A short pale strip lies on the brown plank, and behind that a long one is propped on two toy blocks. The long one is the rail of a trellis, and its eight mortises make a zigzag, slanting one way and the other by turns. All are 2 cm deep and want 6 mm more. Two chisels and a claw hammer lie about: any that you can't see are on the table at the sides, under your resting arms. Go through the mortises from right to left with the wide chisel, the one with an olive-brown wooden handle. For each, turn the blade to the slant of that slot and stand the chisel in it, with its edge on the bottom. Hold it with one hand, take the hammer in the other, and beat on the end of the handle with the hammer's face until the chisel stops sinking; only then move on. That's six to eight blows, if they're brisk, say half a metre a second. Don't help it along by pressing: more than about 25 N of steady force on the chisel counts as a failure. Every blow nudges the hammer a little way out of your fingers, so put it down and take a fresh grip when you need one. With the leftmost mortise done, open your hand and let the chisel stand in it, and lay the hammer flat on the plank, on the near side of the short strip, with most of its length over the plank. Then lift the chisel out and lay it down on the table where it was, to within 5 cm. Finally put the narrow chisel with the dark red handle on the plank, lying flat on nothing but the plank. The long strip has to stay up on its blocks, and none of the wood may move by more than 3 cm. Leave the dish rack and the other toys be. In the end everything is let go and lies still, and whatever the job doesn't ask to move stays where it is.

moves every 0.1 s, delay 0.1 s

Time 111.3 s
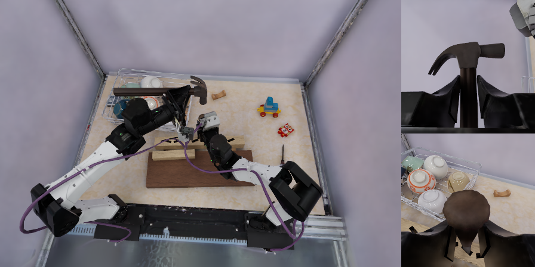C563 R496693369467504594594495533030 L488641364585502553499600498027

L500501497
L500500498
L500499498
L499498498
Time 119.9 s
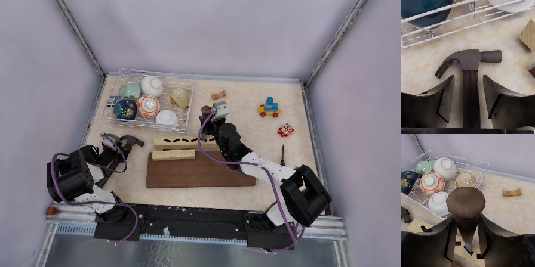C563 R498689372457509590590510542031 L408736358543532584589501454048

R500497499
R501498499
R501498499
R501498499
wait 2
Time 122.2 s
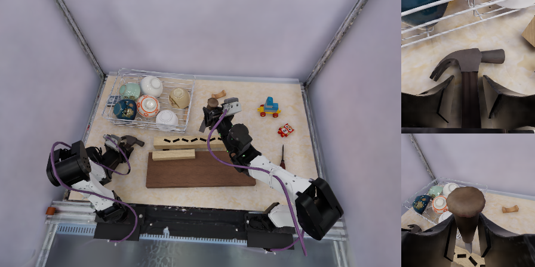C563 R502670370459491591589517542031 L409740360544530585589502454048

R500519499496499494490 L501507497497499499500
R500519499496499494490 L501507497497499499500
R500519499497499494490 L501506497497499499500
R501519499497499494490 L501506496497500499500
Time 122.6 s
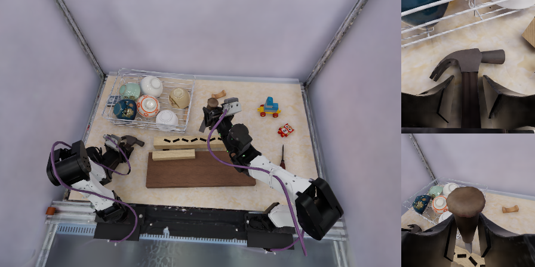C563 R502670370458491590589517543031 L409740360543530585589502454048

R501519499497499495490 L500506496497500499500
R501517500497500495490 L501506496497500499500
R500512500497500496490 L500506497497500499500
R499506500 L500505497
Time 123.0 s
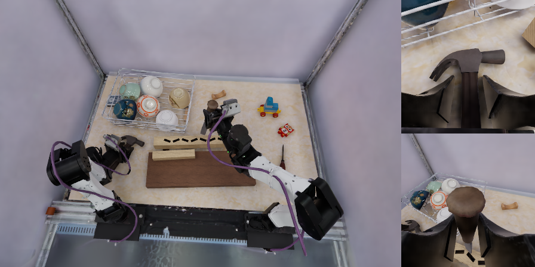C563 R503674370457495590589515543031 L409740360543530585589502454048

R499502500 L500505497
L500505497
L500505497
R499498501 L500505497
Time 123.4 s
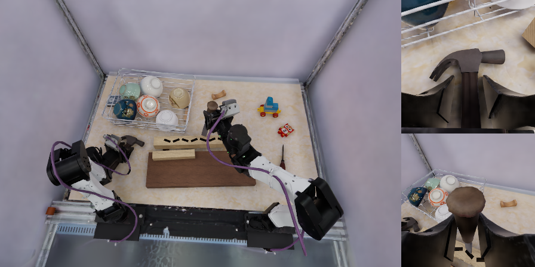C563 R503675369457497590589514543031 L409740360543530585589502454048

R499498501 L500505497
R499498501 L500505497
R499498501 L500505497
R500498501 L500505497
R500498501 L500505497
R500498501 L500505497
R499498501 L500505497497500500460
R500498501 L500505497497500500460
R500498501 L498505498498499500462
R500497501 L497505498498498501474
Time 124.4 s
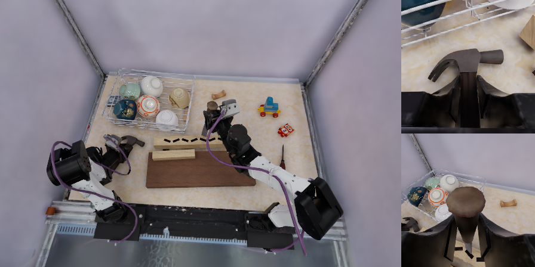C563 R503675370457497590589514543031 L410740360545530584588501453027

R500497501 L497505498498498501473
R500497501 L497505498498498501473
R500497501 L497505498498498501490
R500497500 L497505498498498501490
R500497500 L497505498498498501490
L496505498498498501490
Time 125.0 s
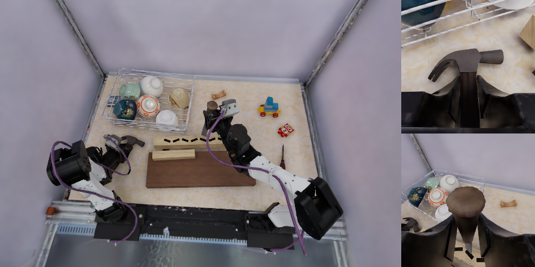C563 R502675370457497590589514543031 L410740360545530584588501453027

L496505498498498501490
L497505498
L497505498
L497505498498498501490
L496505498498498501490
L497505498498498501490
L497505498
L497505498498498501490
L497505498498498501490
R498499499501498500490 L497497497498498501490
R496499498502495500490 L497489495498498501490
R490500496503489499490 L498467492498498501490
R484501493505483498490 L502445490
R480503491506478496490 L507422492
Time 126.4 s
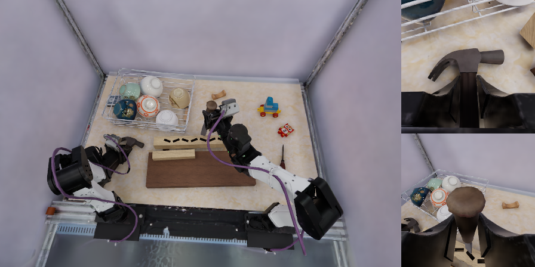C563 R501674369453495588587513548031 L409739355541539583590496458027

R476506489506475495490 L509401500509503501490
R474509487506473494490 L511391510515507505490
R473508485506472494490 L513388516519509508490
R473506484507471494490 L522393520526514514490
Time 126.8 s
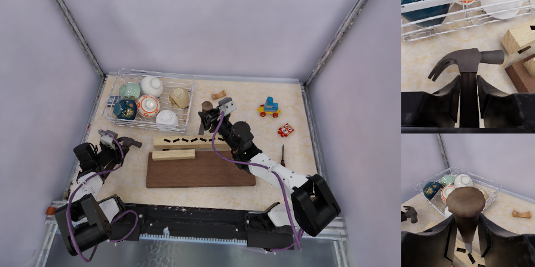C563 R496676368435494576575508565031 L412720351539543582591495459027

R473502484508471495490 L527398522533518519490
R473499484509471495490 L530397526541521525490
R474500483509471495490 L529389530547522528490
R478502484508473496490 L528378534554522531490
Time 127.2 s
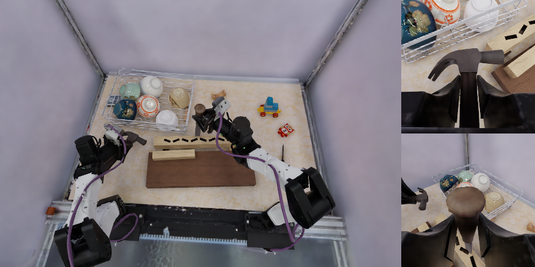C563 R488676366418494557557501582031 L421711351547543577583507445027

R481506485506476496490 L529368535558522531490
R488509488504483497490 L531363534561523531490
R492512490503489497490 L532359532563523530490
R496513492502493498490 L533356529565523529490
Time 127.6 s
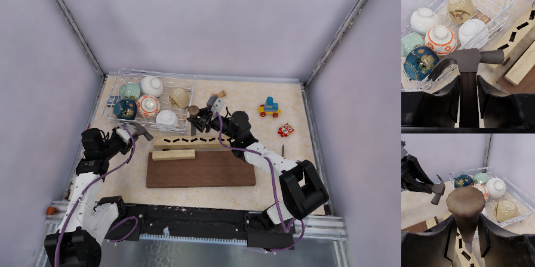C563 R484677363409493542542497591031 L430697356556536575564538433027

R499514495502496498490 L534355527565523528490
R500515497500497498490 L536354524566523527490
R501517497 L537351521567523526490
R501517497 L538349516568523525490
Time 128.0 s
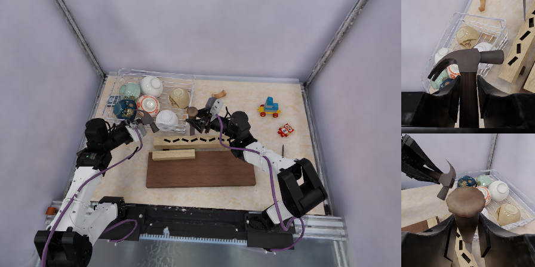C563 R483677363408492539539494592031 L440682362566530569537567436027

R502516498 L538348512568523524490
R502517498498499498490 L540352507566523522490
R502517498498499497490 L543357503565523520490
R502517498498499497490 L550376497559520514490
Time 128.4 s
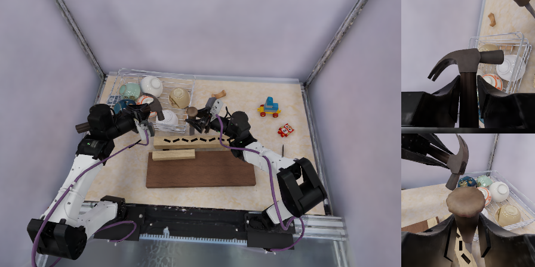C563 R483676363408491538539494592031 L449668367573526563512586451027

R502517497497500497490 L556394493553516509490
R502514498497500498490 L548409491546511502490
R501509498 L536412494542506497490
R500503500 L515406499540502492490
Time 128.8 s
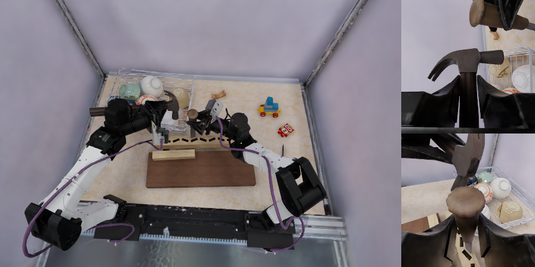C563 R483681362408494538538495592031 L468666364581530551488593464027

L503401502539500489490
L500399501539501487490
L501398499538502486490
L503398498538503486490
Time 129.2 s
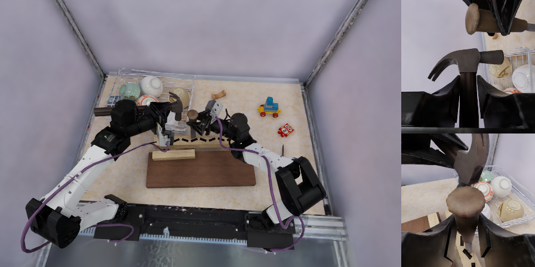C563 R483681362408494538538495592031 L468667365578532554486593465027

L503398498538504486490
L503399497537504486490
L503402497536504486490
L503408497533504487490
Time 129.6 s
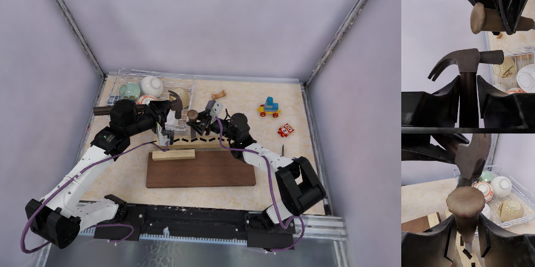C563 R483681362408494538538495592031 L468663365579528555487595470027

L502420499530503488490
L502439503524501490490
L501460506518499493490
L501474508513498495490
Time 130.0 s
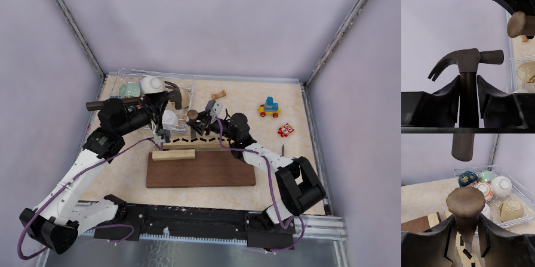C563 R483681362408494538538495592031 L469647363583511555494599489027

L500480508510498496490
L500483508509498496490
L500486507507498497490
L500490506506498497490
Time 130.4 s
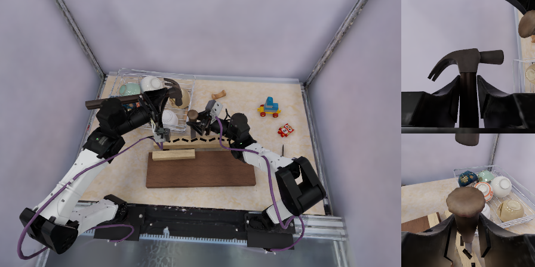C563 R483681362408494538538495592031 L469643364583507555496600494027

L499493504504498498490
L499494502503499498490
L499498501
L500502500
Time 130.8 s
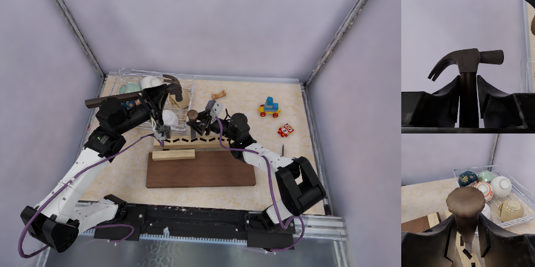C563 R483681362408494538538495592031 L469641365583502556498600498027

L500504500
L500505500
L500505500
L500505500
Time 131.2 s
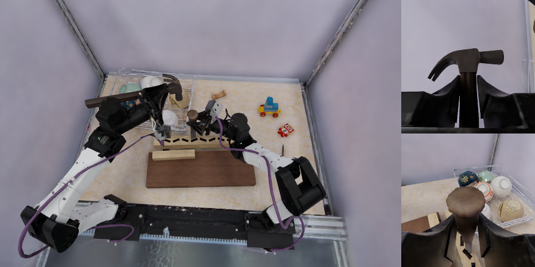C563 R483681362408494538538495592031 L469641365583502556498600498027

L500503500
hold
hold
hold
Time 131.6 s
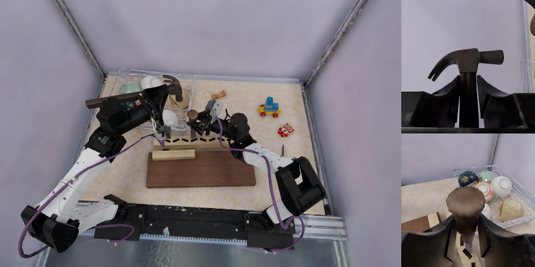C563 R483681362408494538538495592031 L469642365583503556498600497027

hold
R501498499 L509496495
R502498498 L519492490
R502499498 L527489486499500499490
R502499498 L532486483
R502501498 L520486489
R501503498 L507485497500497499490
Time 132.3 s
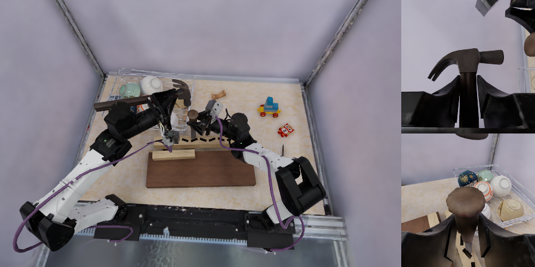C563 R484681362408494538539496592031 L479642359585504553498600496027

R501505499499500499490 L497486502501495499490
R500508499 L494487504501495499490
R500510500498500498490 L497487501501497499490
R499513500498500498490 L499487499
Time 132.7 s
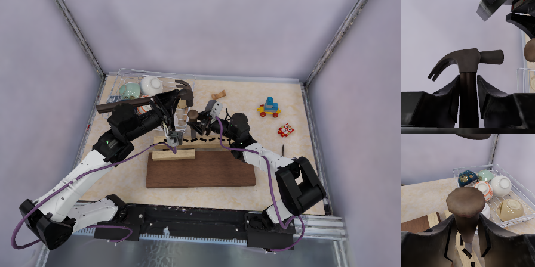C563 R484681362408494538539496592031 L478641360583504556498600496027

R499516501497500498490 L499488499
R498518501497500498490 L499491499
R498517501497500498490 L500496499
R499515501497500498490
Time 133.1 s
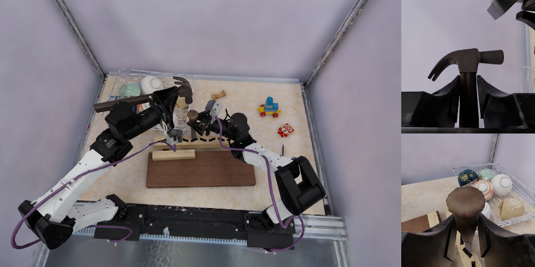C563 R484683362408496539539496592031 L478638360582502557500600497027

R499511500 L501502500
R499510499
R499510499
R499510499
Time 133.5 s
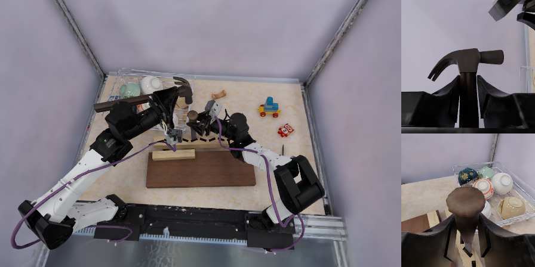C563 R483684363408496539539497592031 L478638360582503557499600497027

R499510499
R499509499
R500507499
R500504498
R501503498
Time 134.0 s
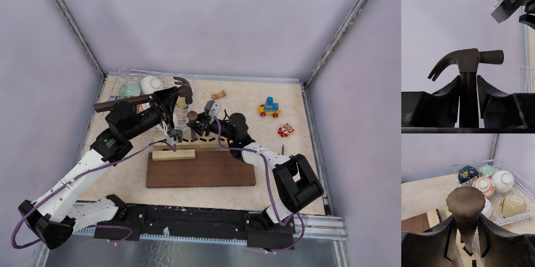C563 R483685363408497539539498592031 L478638361582503557499600497027

R500503498
R501502499
hold
hold
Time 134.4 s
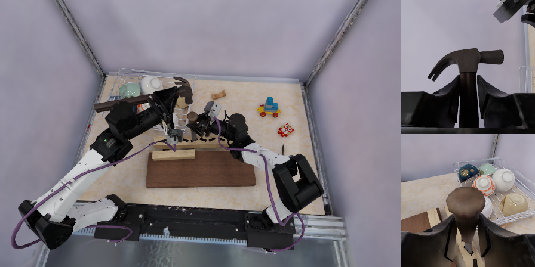C563 R483686363408498539539498592031 L478638361582503557499600497027

hold
R499507501499500499490 L501514500
R497516503497500498490 L501530501
R498515503497500498490 L501530501
R498512503 L500527500
R500504501 L499512498
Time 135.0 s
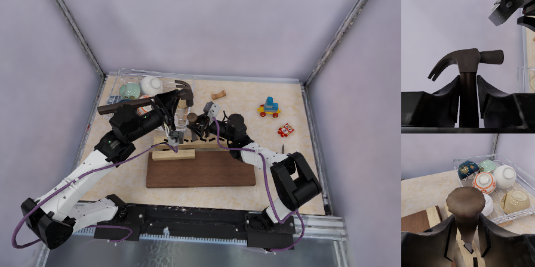C563 R483689363408500539539499592031 L479646361582505557498600494027

R500503501 L498500497503500498490
R500503501 L499549498503500498490
R499503501 L499601499
R499504501 L499549498
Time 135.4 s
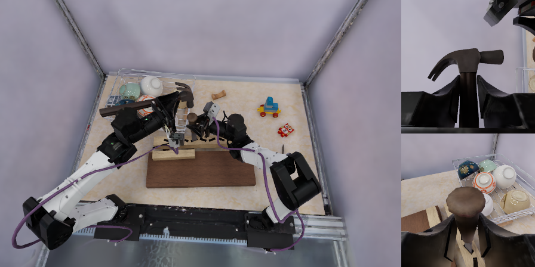C563 R483689363408500539539499592031 L478650361582500557501600498027

R499505501 L499467498
R499503501 L501433499497501502490
R499503501 L499445497
R499503501 L499535497
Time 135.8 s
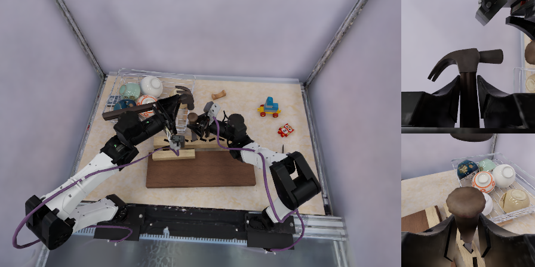C563 R483690364408500539539500592031 L478639361582493557505600504027

R499503501 L501627500492501506490
R499504501 L503583502489501507490
R499505501 L502494502490501507490
R499502500 L501432499
